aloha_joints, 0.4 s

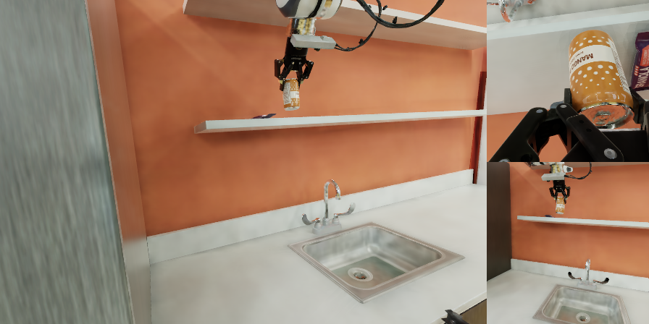R joints -9 11 4 -73 -1 110 -2, 707 -66 730, 43 -3 -90, 9 100 1, 58. Camera -46 429 591, 92 -36 -13, -37 -93 -6
[-0.156, 0.197, 0.076, -1.280, -0.019, 1.920, -0.028, 0.66]

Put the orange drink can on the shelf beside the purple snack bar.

[-0.137, 0.271, 0.075, -1.182, -0.047, 1.937, -0.007, 0.21]
